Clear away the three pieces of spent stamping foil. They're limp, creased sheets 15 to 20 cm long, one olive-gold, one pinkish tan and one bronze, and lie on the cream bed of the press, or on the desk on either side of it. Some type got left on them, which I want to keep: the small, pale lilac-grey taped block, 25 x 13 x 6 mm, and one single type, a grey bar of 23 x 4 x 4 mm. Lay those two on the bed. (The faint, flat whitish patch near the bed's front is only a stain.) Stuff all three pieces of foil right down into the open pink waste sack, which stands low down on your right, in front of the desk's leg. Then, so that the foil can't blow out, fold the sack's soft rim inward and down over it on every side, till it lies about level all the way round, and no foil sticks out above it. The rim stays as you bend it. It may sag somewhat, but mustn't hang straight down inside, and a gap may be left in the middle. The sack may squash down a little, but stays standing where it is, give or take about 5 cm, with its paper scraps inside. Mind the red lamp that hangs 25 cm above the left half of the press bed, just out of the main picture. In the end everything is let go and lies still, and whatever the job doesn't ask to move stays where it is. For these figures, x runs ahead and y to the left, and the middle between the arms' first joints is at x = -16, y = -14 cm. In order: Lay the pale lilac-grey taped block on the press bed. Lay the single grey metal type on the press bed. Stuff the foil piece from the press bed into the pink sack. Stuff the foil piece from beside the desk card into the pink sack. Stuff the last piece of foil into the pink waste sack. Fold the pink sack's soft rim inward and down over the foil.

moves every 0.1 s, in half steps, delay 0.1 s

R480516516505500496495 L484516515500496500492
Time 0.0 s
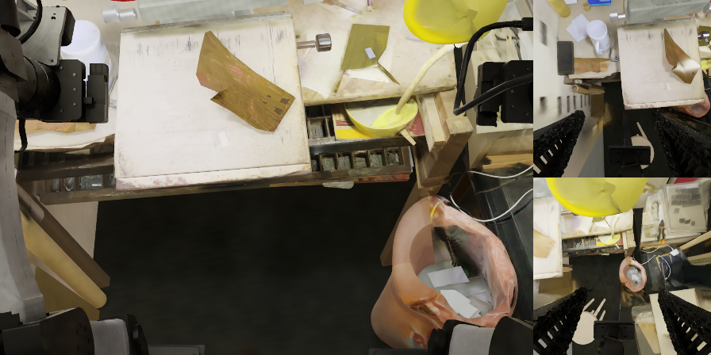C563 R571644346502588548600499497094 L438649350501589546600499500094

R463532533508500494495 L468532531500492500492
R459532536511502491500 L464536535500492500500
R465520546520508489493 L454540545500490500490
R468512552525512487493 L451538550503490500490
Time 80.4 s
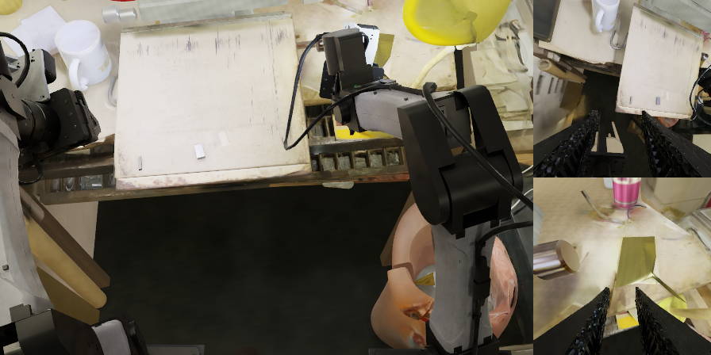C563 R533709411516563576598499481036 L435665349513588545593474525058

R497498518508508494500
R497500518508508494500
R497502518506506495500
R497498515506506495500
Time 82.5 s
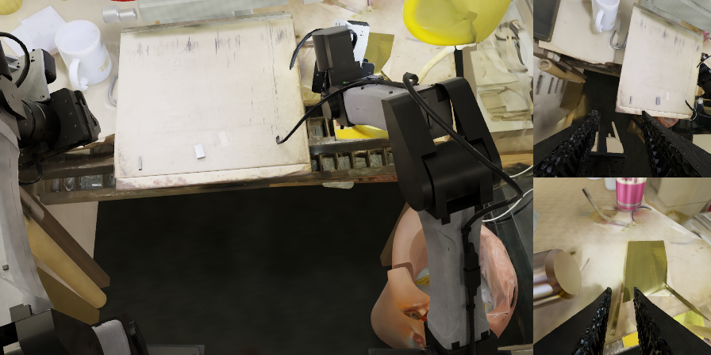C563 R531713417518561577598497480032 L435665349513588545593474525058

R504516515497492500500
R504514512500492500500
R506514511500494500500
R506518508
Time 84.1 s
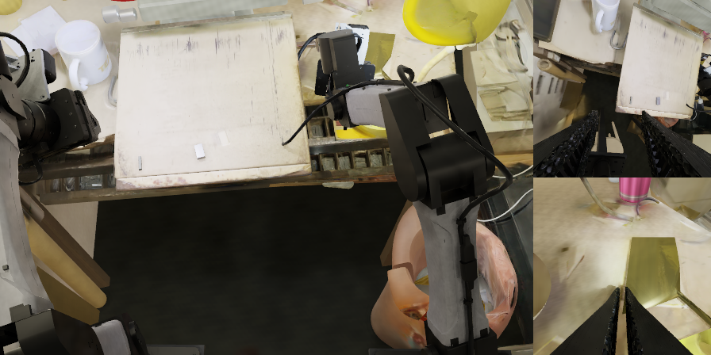C563 R532718420515561578599497484009 L435665349513588545593474525058

R499504498498500501495
hold
hold
hold
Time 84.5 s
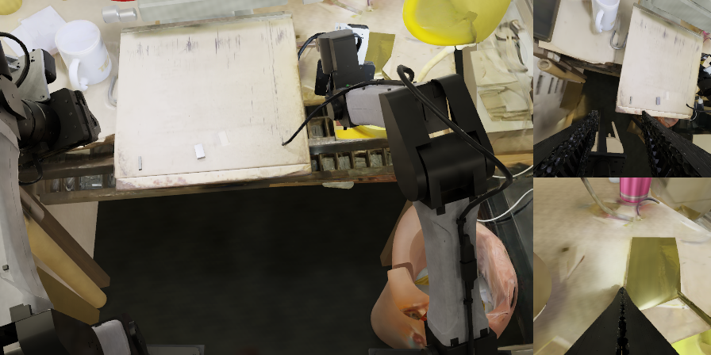C563 R532718420514561578599498484000 L435665349513588545593474525058

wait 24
R502486496
R501470494
R505462493499500498514
R509456492500500500514
R516454492500504487524
R522452492498508476515
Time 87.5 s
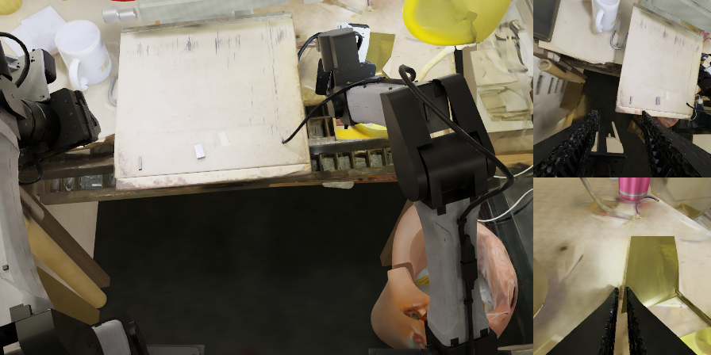C563 R532718419515563576599497483017 L435665349513588545593474525058

R519458498501506476512
R520464502503506482500
R512472506507504486500
R511478507507504489500
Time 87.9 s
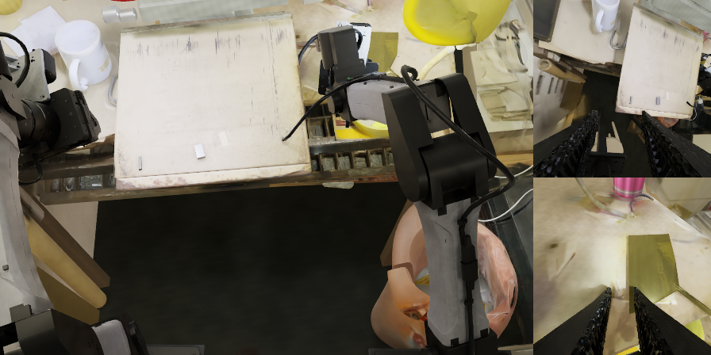C563 R535718419520564574598491482032 L435665349513588545593474525058

R509482508507504489500
R508488509507502489500
R508494509507502489500
R506496508508502491500
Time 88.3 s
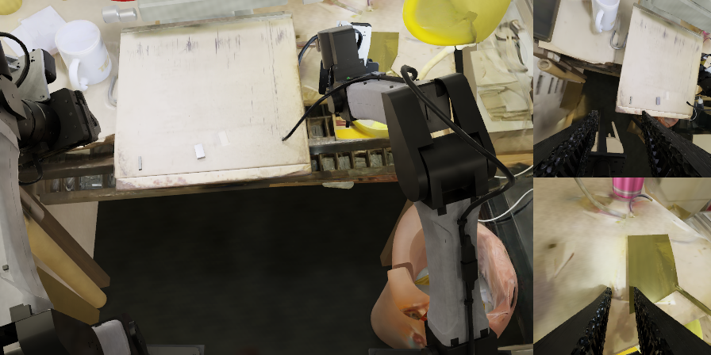C563 R535718419520564574598490481032 L435665349513588545593474525058

R508496506508502491495
R507498505506502492495
R507498505505502491494
R508498504505502491494
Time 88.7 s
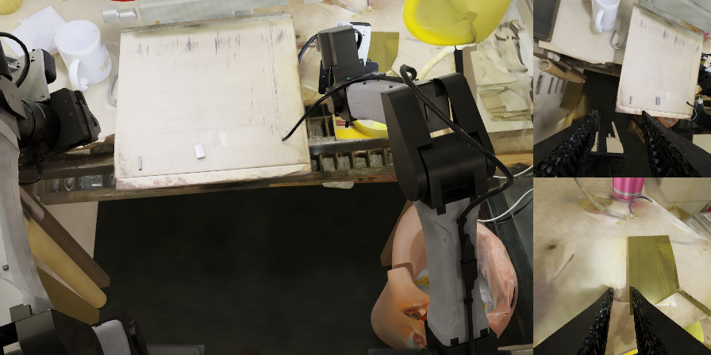C563 R535718419521564574598490481028 L435665349513588545593474525058

R508498504505502491494
R508498504505502491494
R507500502504502492494
R506500501503502495494
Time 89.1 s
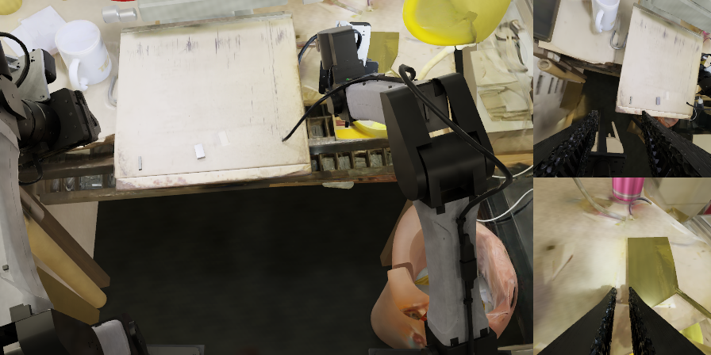C563 R535718420522562575598489481018 L435665349513588545593474525058

R502500499503502497494
R502500499502502499495
R500500497500500500495
R497500497500500500495
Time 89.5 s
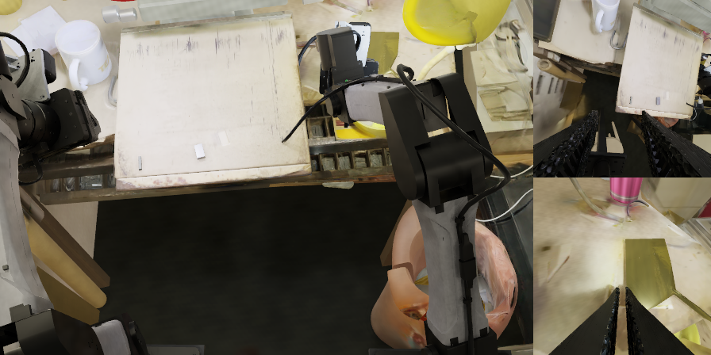C563 R536718420524561575597486480010 L435665349513588545593474525058

R497500497501500502495
R499500498501500502495
hold
hold
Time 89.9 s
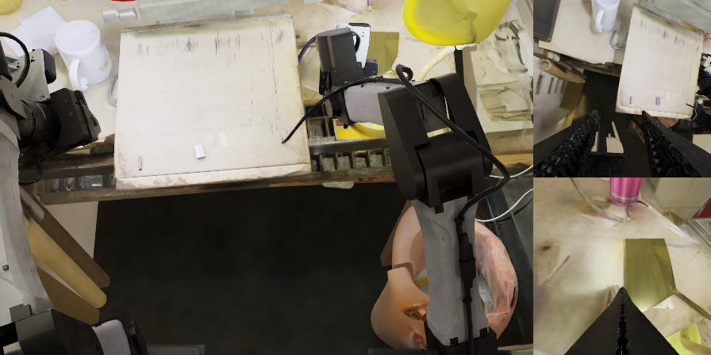C563 R536718420524560576597486480000 L435665349513588545593474525058

hold
R499500498498500501507
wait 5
R503478503498498501514
R509456508498498501509
R525454521499496508536
R535452531499492514530
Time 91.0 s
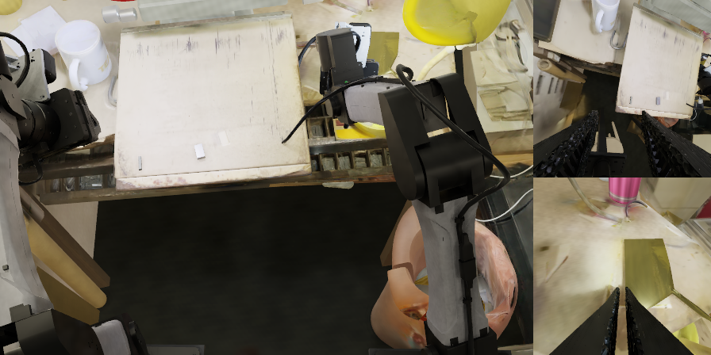C563 R536718420525560576597486479011 L435665349513588545593474525058

R532454530501492514517
R529454533503492513532
R523454535506490513531
R520454538506490513516
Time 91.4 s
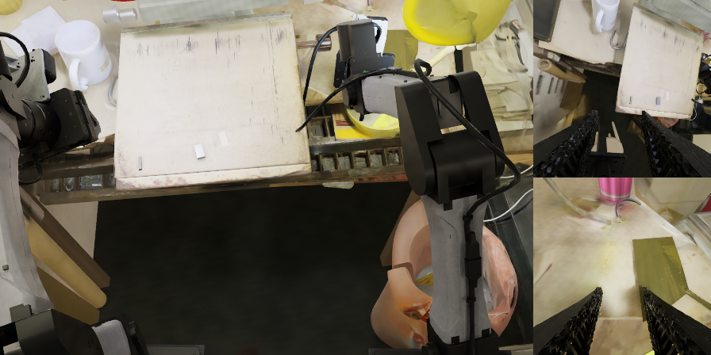C563 R543718422521564574598491480063 L435665349513588545593474525058

R516456536507490512500
R512458537509492508523
R505464535509492505523
R505470535508494504512
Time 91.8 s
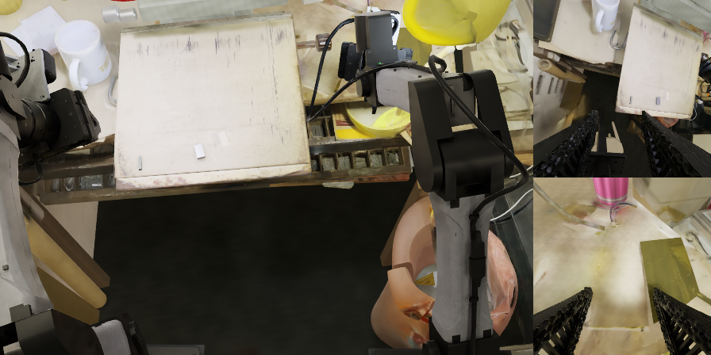C563 R546716425517565574598496481087 L435665349513588545593474525058

R509474534507494502500
R514482533506496501500
R517488530
R512490527
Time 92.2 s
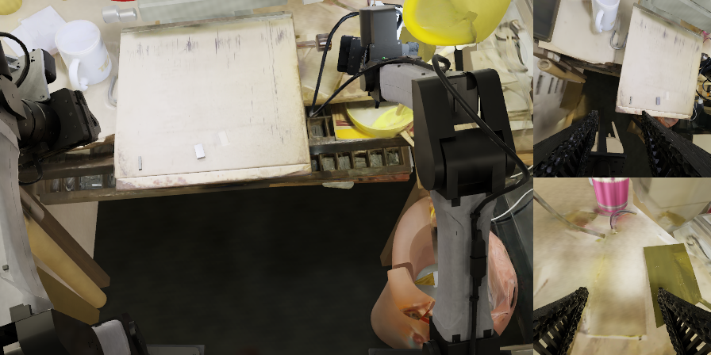C563 R547715427516564575598497482093 L435665349513588545593474525058

R507486525504496502500
R503482523506496501500
R502478522506496501500
R502480522506496501500
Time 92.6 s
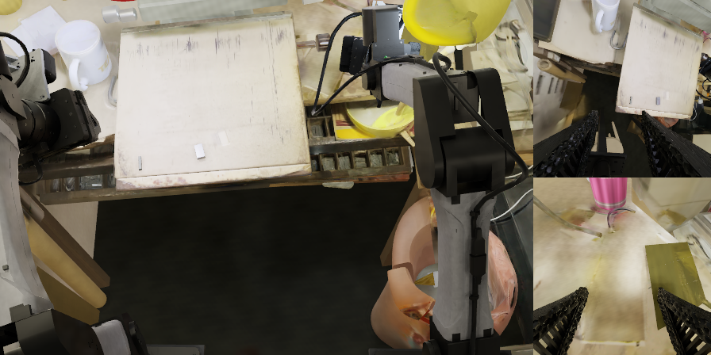C563 R548716428516565574598497482093 L435665349513588545593474525058

R502480522507496502500
R501482517506496501500
R503490510
R499494506
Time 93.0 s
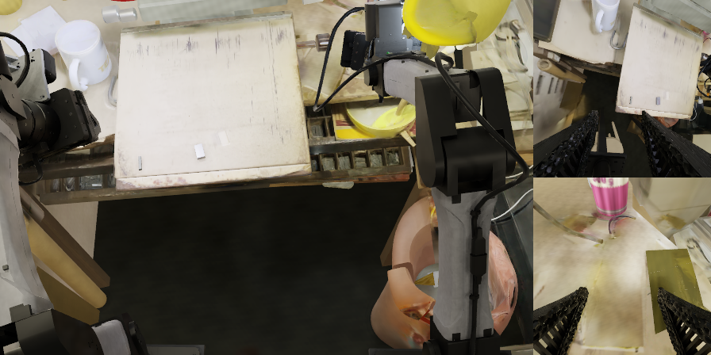C563 R549714430515564576599497483093 L435665349513588545593474525058

R498498504
hold
hold
R500496503
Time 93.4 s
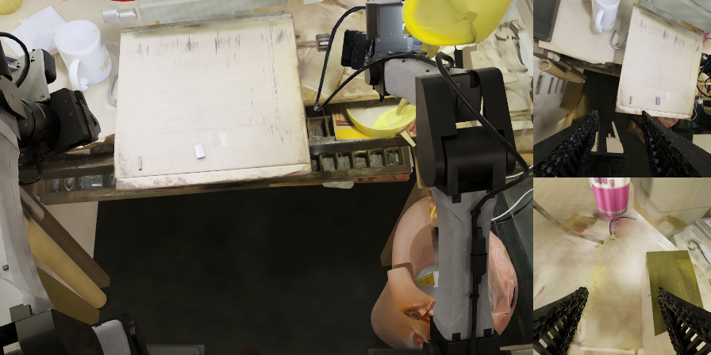C563 R549714430514564576599497484093 L435665349513588545593474525058

R500494503
R500494503
R498496501
R498496501
R500496503
R501496502
R498496501
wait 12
R514496511500504503500
R526494523502506506500
R529504526501508507500
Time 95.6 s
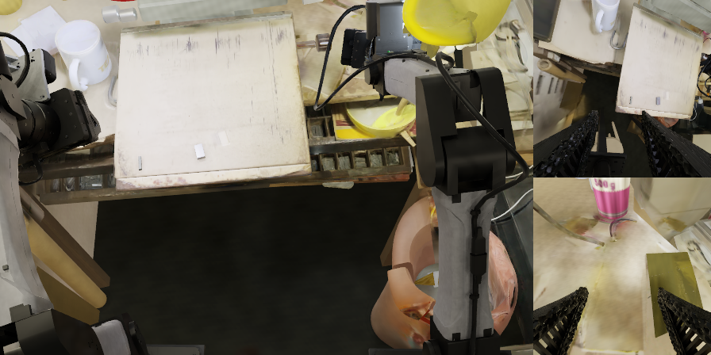C563 R549712431514562577599498484093 L435665349513588545593474525058

R532526517496508508500
R518550503492504506500
R507560496492502506500
R499544496494500505500
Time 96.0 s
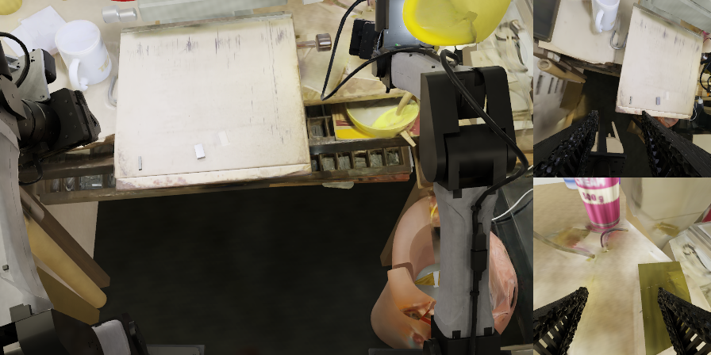C563 R553713435516561577598499481093 L435665349513588545593474525058

R497528497497500505500
R493518495497500505493
R488516494497500505493
R479516494497498505485
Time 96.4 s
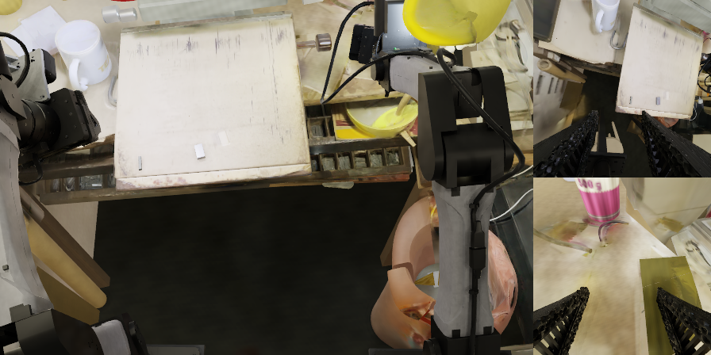C563 R553715435516562577598499481089 L435665349513588545593474525058

R474516490497498505489
R468518490498498504481
R459518487498496504486
R455518485497496503480
